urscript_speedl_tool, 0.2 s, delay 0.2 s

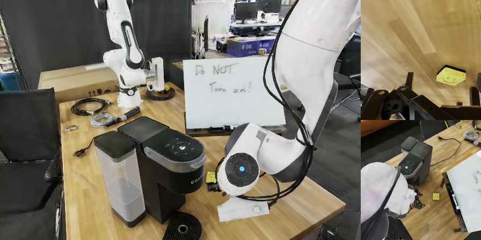R 144 592 574, 8 78 62, -99 15 -6, 84. Camera 669, -2 48 88, 100 4 0

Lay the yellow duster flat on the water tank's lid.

speedl(in_tool([-0.039, 0.021, 0.048, -0.13, -0.06, 0.02]), a=5)
rq_move(14)
